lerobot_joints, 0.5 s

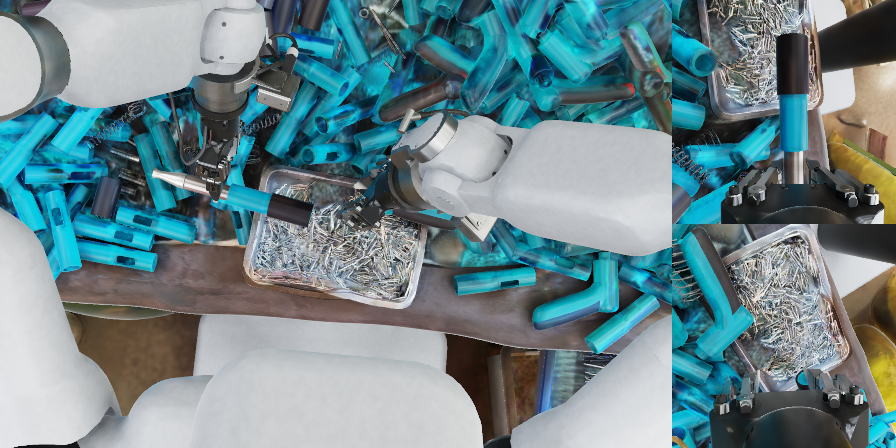R joints 63 57 -116 123 -68 23 2, 328 -27 141, 2 41 -91, -87 45 19, 50. L joints 124 74 -60 -93 -64 23 64, 331 153 115, -47 8 -88, -87 16 47, 21. Camera 115 -30 1260, 16 1 -99, 9 -100 0
{"right_j1.pos": 63.4, "right_j2.pos": 56.7, "right_j3.pos": -116.0, "right_j4.pos": 122.6, "right_j5.pos": -68.1, "right_j6.pos": 23.1, "right_j7.pos": 1.5, "right_grip.pos": 57, "left_j1.pos": 123.6, "left_j2.pos": 73.8, "left_j3.pos": -60.2, "left_j4.pos": -93.4, "left_j5.pos": -64.0, "left_j6.pos": 23.1, "left_j7.pos": 64.0, "left_grip.pos": 24}

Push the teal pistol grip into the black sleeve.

{"right_j1.pos": 62.7, "right_j2.pos": 49.2, "right_j3.pos": -117.4, "right_j4.pos": 126.3, "right_j5.pos": -52.7, "right_j6.pos": 19.1, "right_j7.pos": -15.0, "right_grip.pos": 57, "left_j1.pos": 123.4, "left_j2.pos": 73.7, "left_j3.pos": -60.2, "left_j4.pos": -93.5, "left_j5.pos": -64.1, "left_j6.pos": 23.0, "left_j7.pos": 64.1, "left_grip.pos": 0}
